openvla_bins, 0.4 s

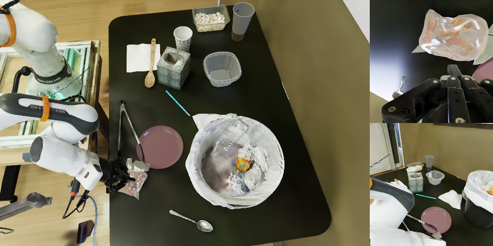R -194 205 939, 60 40 69, 7 -89 45, 1. Camera 994, 0 -45 -89

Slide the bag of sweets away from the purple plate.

128 132 136 128 128 128 1
